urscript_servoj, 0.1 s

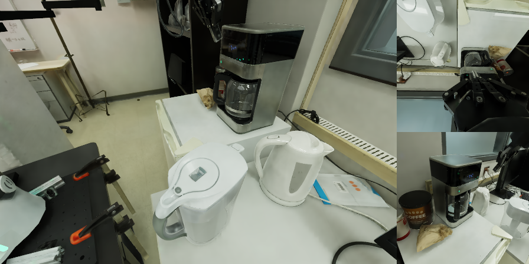R joints -1 -8 5 -129 -9 147 19, 604 32 352, 43 -5 -90, 12 99 0, 0. Camera 294 -375 414, 41 68 -61, 85 -53 -2
servoj([-0.0090, -0.1352, 0.0786, -2.2537, -0.1590, 2.5594, 0.3347])
rq_move(255)

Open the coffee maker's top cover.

servoj([-0.0119, -0.0826, 0.0951, -2.2090, -0.2166, 2.6006, 0.4043])
